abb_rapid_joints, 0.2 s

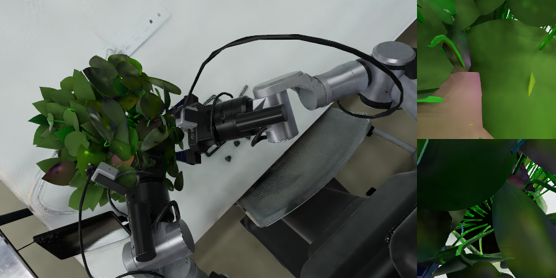R joints -54 -28 50 -100 -35 42 -56, 462 141 217, 51 73 -44, 72 -65 -24, 103. L joints -22 25 9 -120 39 79 52, 498 197 244, 75 -32 -58, 9 -82 56, 103. Camera 353 103 1002, 4 -4 -100, -71 -71 0
T_ROB_R: MoveAbsJ [-54.1,-27.8,50.4,-100.0,-35.4,42.0,-56.2], vmax, fine, tool0;
T_ROB_R: g_MoveTo 103.4;
T_ROB_L: MoveAbsJ [-21.8,25.5,8.7,-120.4,38.7,79.2,52.1], vmax, fine, tool0;
T_ROB_L: g_MoveTo 103.4;

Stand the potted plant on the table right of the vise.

T_ROB_R: MoveAbsJ [-49.3,-31.8,48.3,-108.1,-33.1,42.6,-54.0], vmax, fine, tool0;
T_ROB_L: MoveAbsJ [-23.1,22.8,4.4,-122.2,37.6,79.1,51.6], vmax, fine, tool0;
